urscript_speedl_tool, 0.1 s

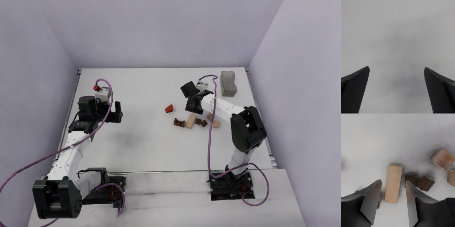R 156 865 537, 18 82 53, 95 -2 -30, 39. L -264 784 466, 22 57 79, 97 -8 -21, 91. Camera 952, 2 86 51, 100 -3 0

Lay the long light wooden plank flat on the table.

speedl(in_tool([-0.025, -0.002, 0.037, -0.06, -0.02, 0.07]), a=5) # right
rq_move(146) # right
speedl(in_tool([0.000, 0.000, 0.000, 0.00, 0.00, 0.00]), a=5) # left
rq_move(0) # left
